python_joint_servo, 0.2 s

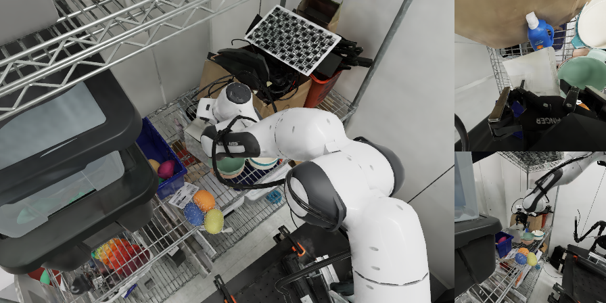R joints -20 49 13 -91 -9 159 -98, 771 -111 131, 36 3 -93, -93 -2 -36, 88. Camera 181 236 1098, 44 -30 -85, -56 -83 1
arm.servo_j([-0.357, 0.848, 0.226, -1.591, -0.154, 2.778, -1.710])
arm.gripper.move(0.088)

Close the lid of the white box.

arm.servo_j([-0.300, 0.907, 0.202, -1.476, -0.160, 2.737, -1.668])
arm.gripper.move(0.089)
